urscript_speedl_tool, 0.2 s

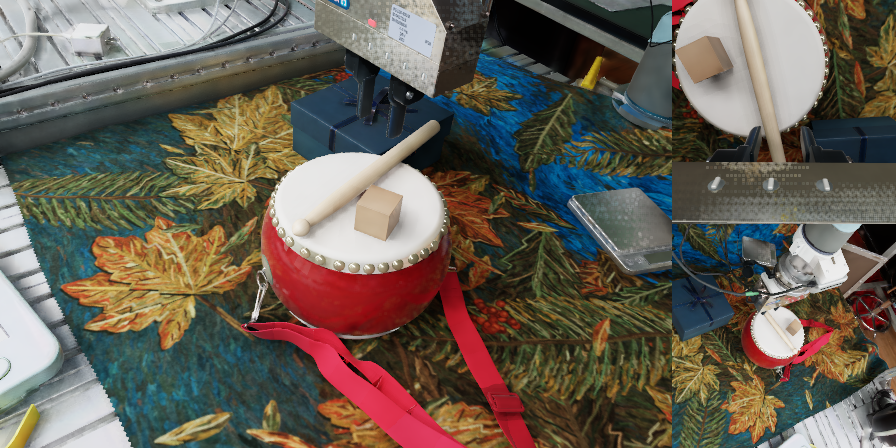R 57 276 456, 0 100 0, -65 0 76, 34. Camera 445, 4 67 74, 100 -6 0

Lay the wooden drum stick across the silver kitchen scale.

speedl(in_tool([0.016, -0.023, -0.009, 0.00, 0.00, -0.23]), a=5)
rq_move(175)
